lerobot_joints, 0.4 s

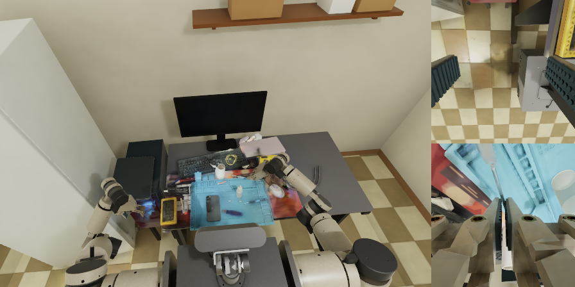R joints 162 -92 36 45 61 -74 -20, 581 -195 86, 26 41 -88, -84 54 0, 3. L joints -123 -72 119 -117 -45 131 -50, 384 438 124, -1 -4 -100, -1 -100 4, 76. Camera -122 31 1206, 66 -3 -75, -8 -100 -3
{"right_j1.pos": 162.3, "right_j2.pos": -92.4, "right_j3.pos": 35.9, "right_j4.pos": 44.6, "right_j5.pos": 60.8, "right_j6.pos": -73.6, "right_j7.pos": -20.1, "right_grip.pos": 4, "left_j1.pos": -123.5, "left_j2.pos": -71.8, "left_j3.pos": 118.8, "left_j4.pos": -116.7, "left_j5.pos": -44.5, "left_j6.pos": 130.8, "left_j7.pos": -49.5, "left_grip.pos": 100}

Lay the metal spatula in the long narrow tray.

{"right_j1.pos": 163.8, "right_j2.pos": -93.6, "right_j3.pos": 40.7, "right_j4.pos": 45.5, "right_j5.pos": 57.6, "right_j6.pos": -78.1, "right_j7.pos": -19.6, "right_grip.pos": 0, "left_j1.pos": -123.5, "left_j2.pos": -71.8, "left_j3.pos": 118.8, "left_j4.pos": -116.7, "left_j5.pos": -44.5, "left_j6.pos": 130.8, "left_j7.pos": -49.5, "left_grip.pos": 100}
